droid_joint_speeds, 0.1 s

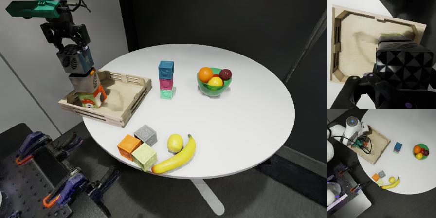R joints 15 -3 7 -139 1 136 -6, 443 181 229, -1 1 -100, -47 88 2, 79. Camera 207 -415 478, 56 46 -69, 61 -79 -3

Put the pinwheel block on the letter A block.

[0.01, 0.00, -0.01, 0.00, 0.00, 0.00, 0.00, 0.55]
